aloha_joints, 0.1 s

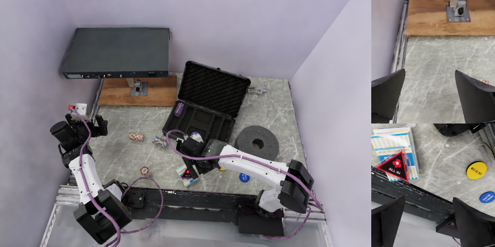R joints 64 92 70 -59 7 32, 128 -46 115, 18 9 -98, 53 -85 2, 78. L joints 42 56 34 -5 37 17, 287 434 189, 93 2 -36, 2 -100 0, 83. Camera -86 30 956, 46 1 -89, 6 -100 2
[0.725, 0.979, 0.593, -0.079, 0.646, 0.289, 0.95, 1.113, 1.612, 1.216, -1.021, 0.119, 0.551, 0.90]

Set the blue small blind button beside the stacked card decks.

[0.725, 0.979, 0.593, -0.079, 0.646, 0.289, 0.96, 0.949, 1.366, 0.971, -1.001, 0.061, 0.325, 0.85]
